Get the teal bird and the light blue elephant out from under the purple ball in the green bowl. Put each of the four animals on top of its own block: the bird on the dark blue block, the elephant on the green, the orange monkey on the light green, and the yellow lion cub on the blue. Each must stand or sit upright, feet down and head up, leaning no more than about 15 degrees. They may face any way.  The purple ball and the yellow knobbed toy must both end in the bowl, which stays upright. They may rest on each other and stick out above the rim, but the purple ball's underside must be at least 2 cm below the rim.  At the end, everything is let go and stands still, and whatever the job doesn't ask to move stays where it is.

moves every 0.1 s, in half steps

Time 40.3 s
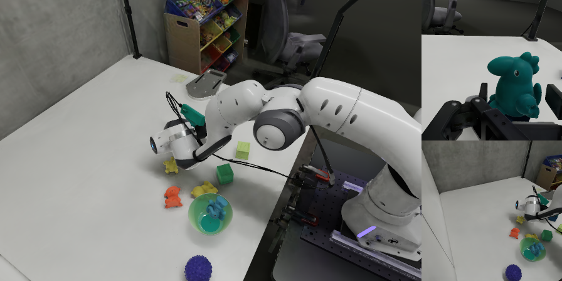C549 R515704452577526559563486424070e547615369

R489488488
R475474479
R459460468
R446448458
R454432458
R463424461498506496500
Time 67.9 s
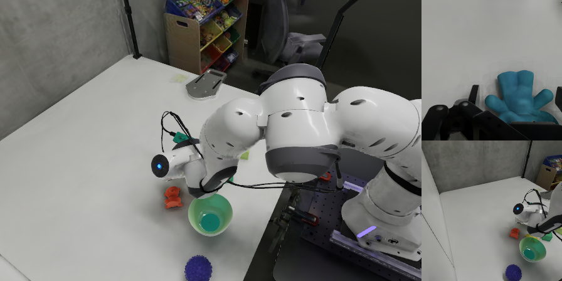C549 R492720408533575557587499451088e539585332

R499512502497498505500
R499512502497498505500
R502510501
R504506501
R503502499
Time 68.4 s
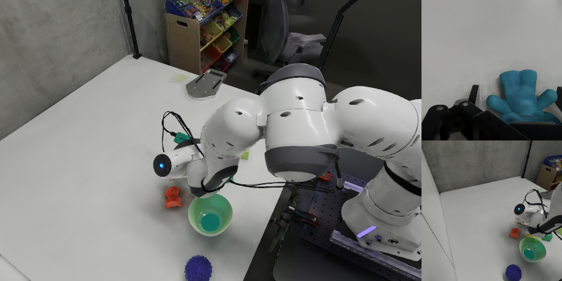C549 R492722409531576557587500451088e539585332

R502500497
R501498496
R501498496
R501498496
R501498496
R501498496
R501498496
R501498496
R501496498
R501496498
R501496498
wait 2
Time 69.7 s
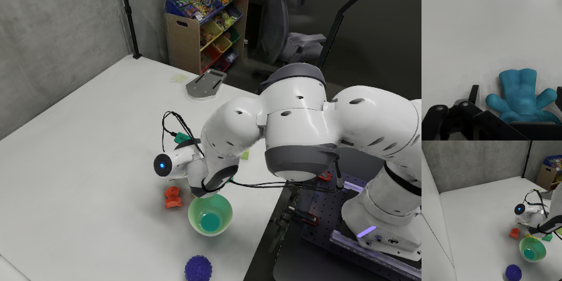C549 R491722409531577556587501451088e539585332

hold
hold
hold
hold
R500500500500500500460
R500500500500500500460
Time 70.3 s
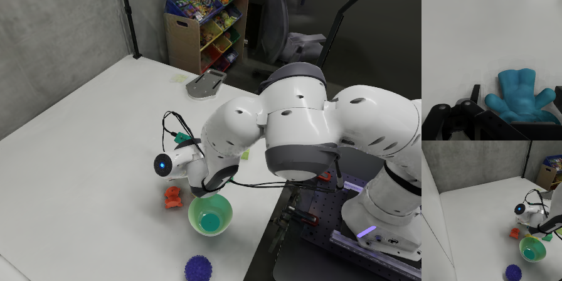C549 R492722408531577556587501451080e540584332

R500500500500500500460
R499500502500500500460
R501500503500500500460
R501502503500500500460
R501502503500500500460
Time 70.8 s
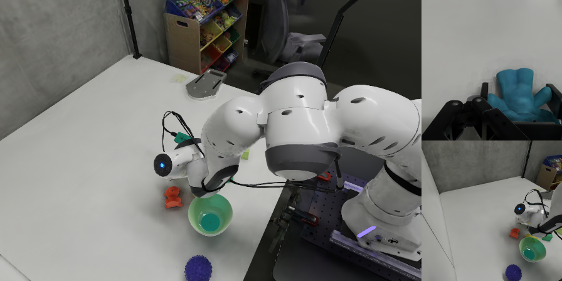C549 R492722408531577556587501451068e540584333

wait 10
R500476500
R498454499496498499490
R502430497483494501490
R507412493469488499490
R516414487457484500490
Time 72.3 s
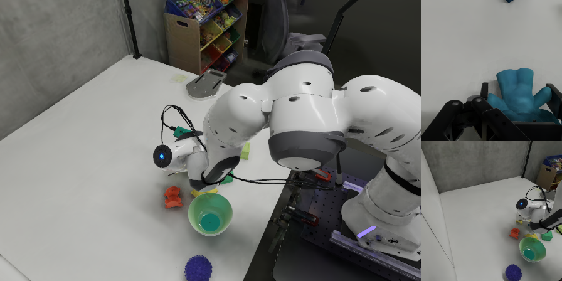C549 R491715409530580553589498454068e542577336

R523424479447482501490
R530440472441482502490
R532454466440480504490
R531464463440480504490
R531470460440478504490
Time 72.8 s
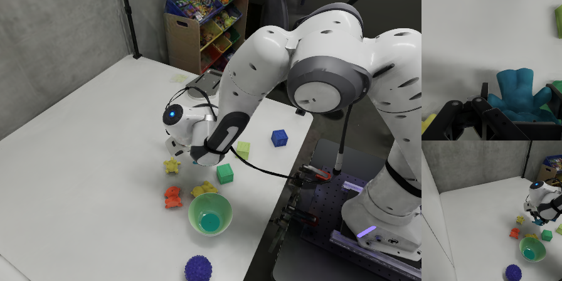C549 R496706408525593527593485466068e552562351

R528474461442478505490
R530476462443478503490
R531476463442480500490
R531476463442480500490
R529476464442478500490
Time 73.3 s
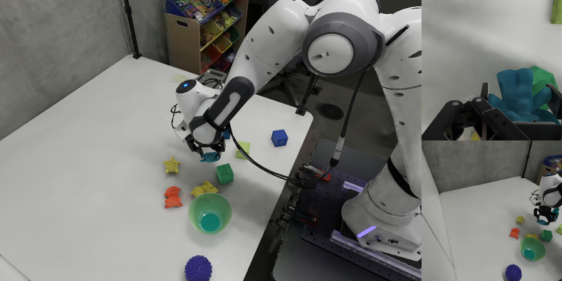C549 R502703404522597497596477483068e562557365

R525476466443478503490
R519478467443478503490
R516478468440478504490
R514480468440480504490
R508486469439480505490
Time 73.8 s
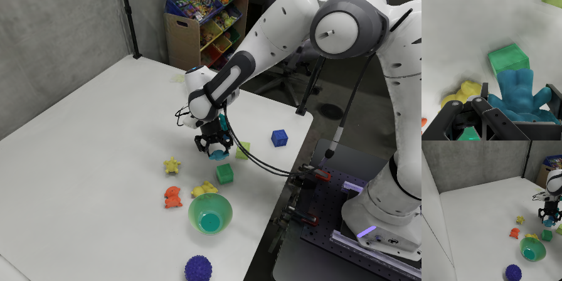C549 R510698400525591468597475503068e568557375

R504492472439480505490
R504496472439480505490
R501496472438480507490
R499494473438482507490
R498492475437482509490
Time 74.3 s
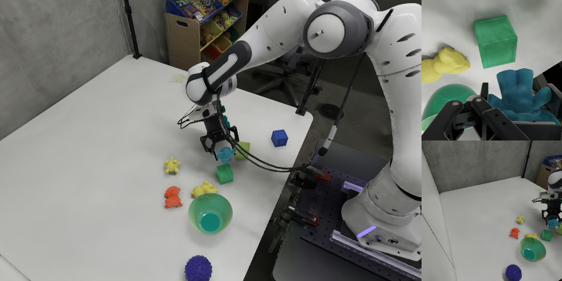C549 R516695396531577444595478522068e570565384

R498492475437482509490
R489510481451488509490
R481526485464492507490
R477532487476496508490
R477528485480496508490e494562524
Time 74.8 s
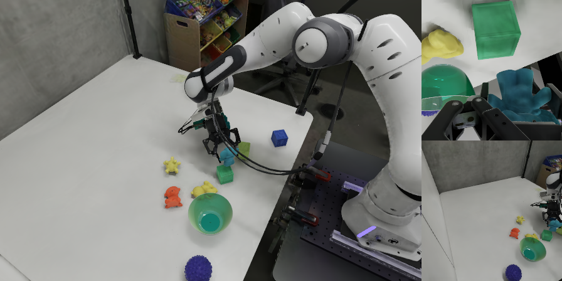C549 R517698395534564431593484532068e570576390

R478522486483498508490e497554522
R484518492484498506490
R491518496485498505490
R492520497488496504490
R491518496488496504490
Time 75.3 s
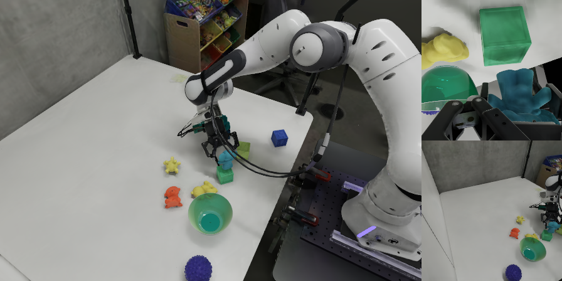C549 R516701394533562429594487532068e570580392

R490512493491496503490
R490506493491496503490
R492502495491496503490e500524507
R493500496492494504490e500522507
R493500496492496504490
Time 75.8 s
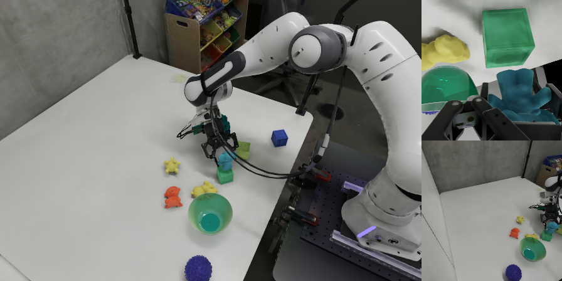C549 R516702393533561428594488533068e570582393

R494504498493498503490
R497504498494498501490
R497504498
R497502498
hold
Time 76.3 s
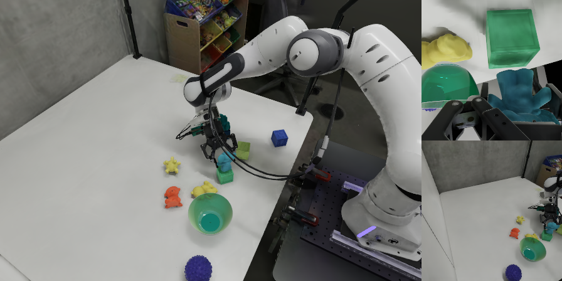C549 R515703393533559427593490534068e570585394

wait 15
R500504500502500501490
R499510502503500502490
R497516501506500502490
R496518502506500502490
R496522502505500503490
R496526502505502503490e506510509
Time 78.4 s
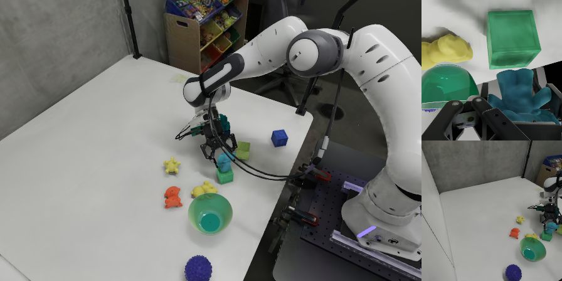C549 R515703393534560427593490535068e570585394

R496532502e506516509
R494532501
R491528499
R490526501
R488522500501506503490
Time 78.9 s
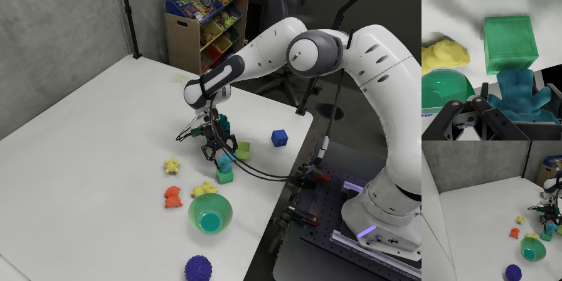C549 R516705393535561429593489536068e570586394

R488522500501506503490
R487520501501506503490
R487520501501506503490
R490518501
R492514502
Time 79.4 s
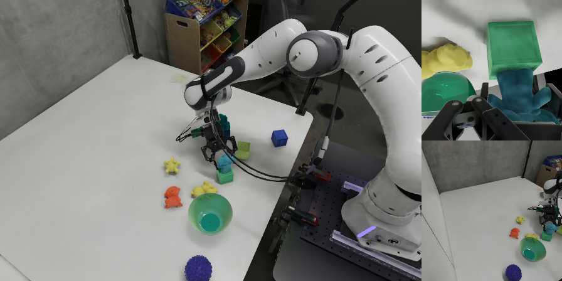C549 R515707393533561428593490535068e570587394

R493508503
R493504503
R493504503
R494504501
R494504501
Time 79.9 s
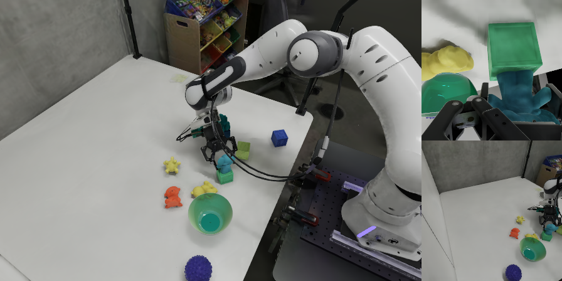C549 R515707393532561427594490534068e571587395

R496504502
R496504502
R496504502502498501520
R496504502502498501520
R496504502502498501520
R500502500500498500513
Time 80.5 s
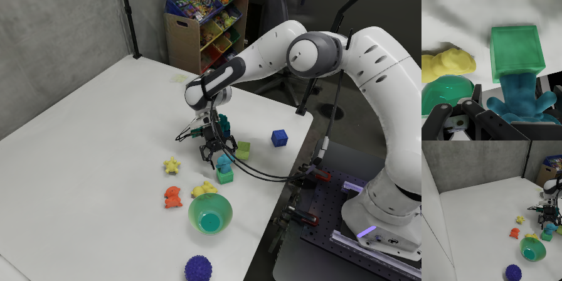C549 R514708393532561428594490533085e571588395

R503498499500498500505
R504496501
R504494501
R504494501
R504494501
R504494501
R506494502
R506494502
R498474513
R491452528
R472428539505498503500
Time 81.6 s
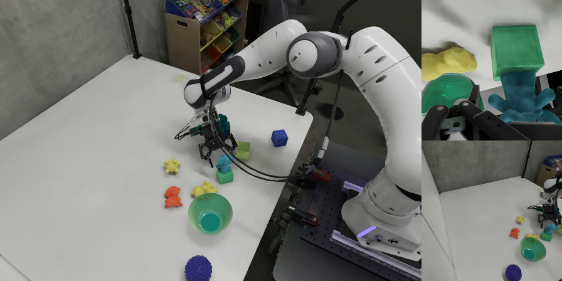C549 R513705395532562428594491534088e570587394

R456414545508498505500
R432432523513498509500
R418458497513498509500
R409484474513498509500
R429502470511502505500
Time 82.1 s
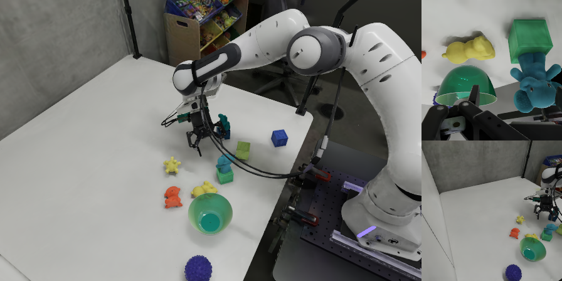C549 R500695399530570435593493536088e567583391

R425512472512504508500
R420514476513504509500
R410512477515506510500
R427510483510506507500
R422512480510506507500
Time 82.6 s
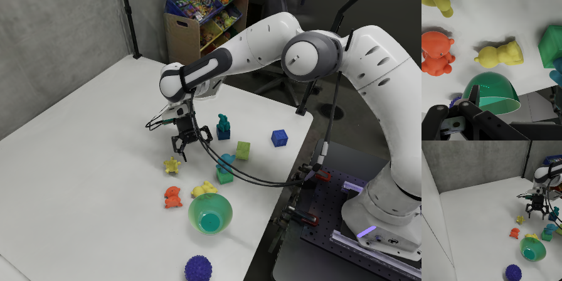C549 R487694393527577442593495537088e562583386

R417516481512506508500
R403520480512506510500
R420520483509506508500
R418522482509506508500
R414522485511506509500
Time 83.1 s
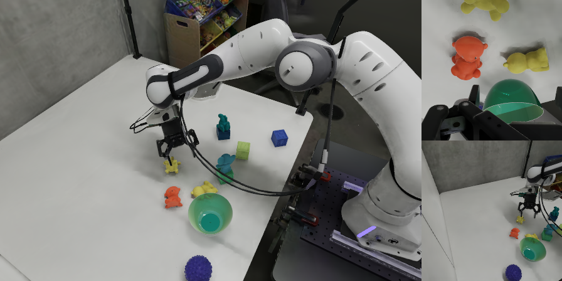C549 R474695389523582448592498538088e557586381

R412522485511508509500
R419522485509508508500
R439534484507508504500
R456544488505508503500
R469550492501508503500
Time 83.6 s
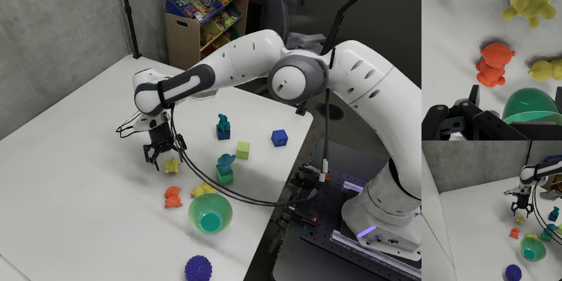C549 R463697385521586453592499539088e552591377

R477548495501508503500
R481544497501508503500
R482538498501508503500
R481532497502508501500
R482530495502508501500
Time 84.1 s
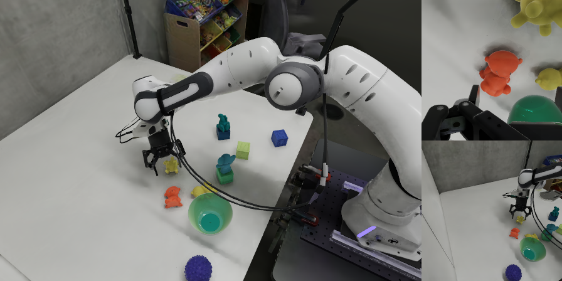C549 R462702383520586453592500539088e551594376

R482532495502508501500
R485528497502508501500
R487524501500508500500
R488520504500508500500
R489518505500508500500
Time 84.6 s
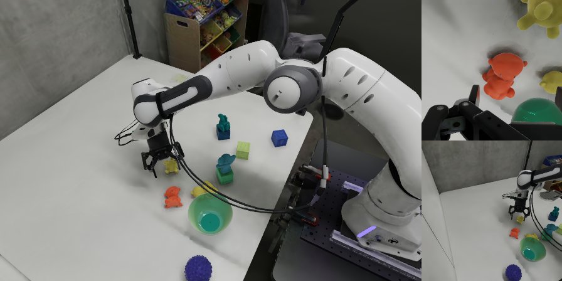C549 R461703382520586454592500539088e550596375

R491516503500508500500
R492516504500508500500
R493514503500508500500
R494512501
R496506499
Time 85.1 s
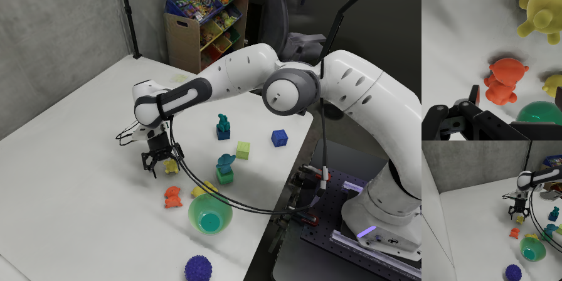C549 R460706383518587454593499536088e550598375

R496500499
R497496498
R498496499
hold
hold
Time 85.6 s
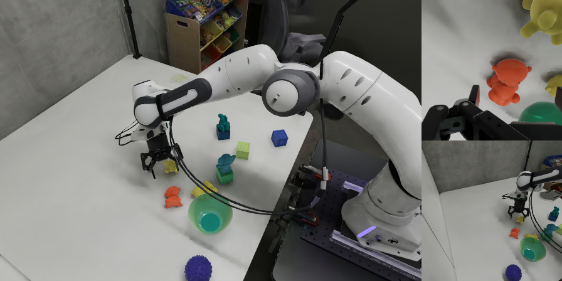C549 R459705383518587453594500535088e550598375

R504498501
hold
hold
hold
R504500498
R504500498
R504500498
R504500498
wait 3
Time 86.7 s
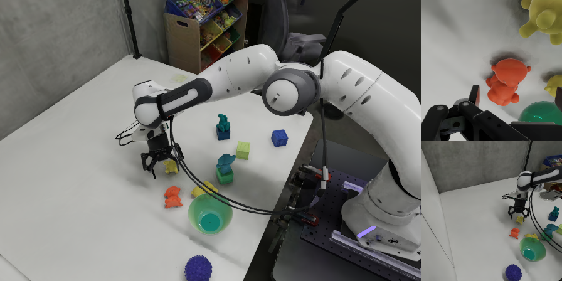C549 R459706383518586453594500535088e550598375

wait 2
R500524488500498500493
R502550475500498500493
R500558471500498500495
R502566468
R501564469
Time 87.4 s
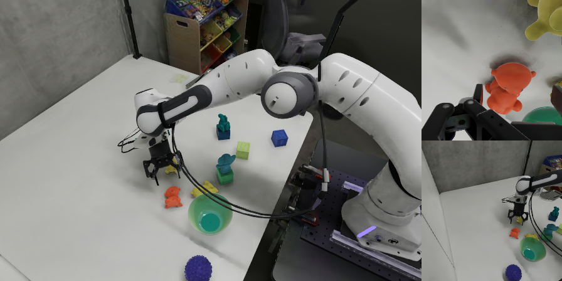C549 R461713379519586453594499535081e550600375

R500558474
R500542481
R498536484
R498530489
R498528489
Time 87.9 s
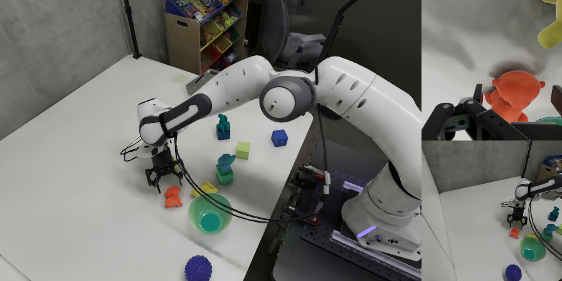C549 R462719375519586452594499535081e550603375

R497528491
R498528489
R496522492
R502518494
R506514494
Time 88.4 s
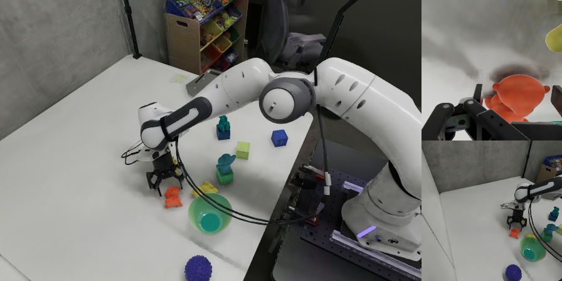C549 R462722373518586452594500535081e549603374

R507510497
R506506499
R503502502
R502498504
R501498506
R501498506
R502498504
R502498504
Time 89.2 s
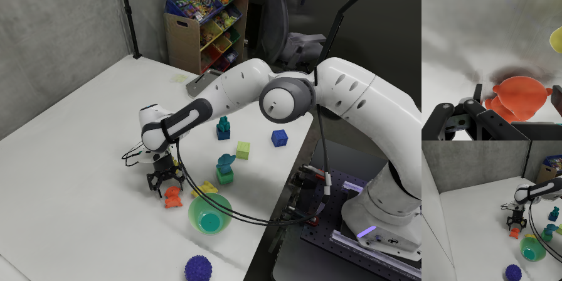C549 R463723373518586453594500535081e549603374

R504500505
R503500502
R503502502
hold
hold
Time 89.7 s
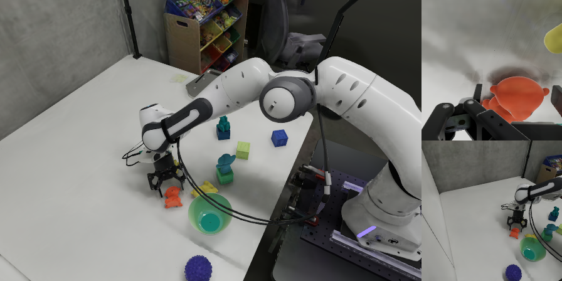C549 R463723373518586453593499536081e550603374

hold
hold
hold
R498500499499500502460
R498500499499500502460
R498500499499500502460
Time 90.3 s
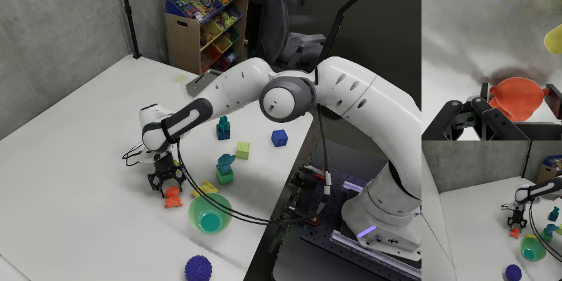C549 R463723373518587453594500535066e550603374

R498500499500500500460
R498500499500500500460
R501500498500500500460
R501500498500500500460
R501500498500500500460
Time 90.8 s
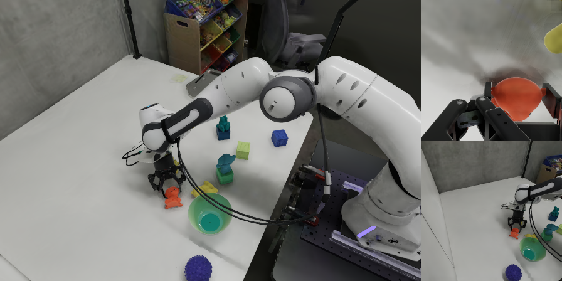C549 R463723373518587453593500536062e550602374

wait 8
R498478499
R498454499501502498490
R504422505511510495490
R509396508518516490490
R525370516525522483490
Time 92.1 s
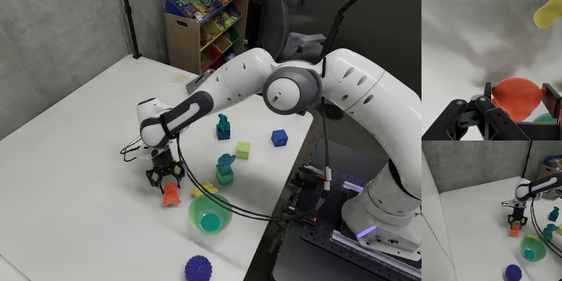C549 R463714374518588457594497533062e551593374

R539354521529526481490
R552346527533526479490
R562346529533526479490
R576360533537528476490
R587374538541530474490
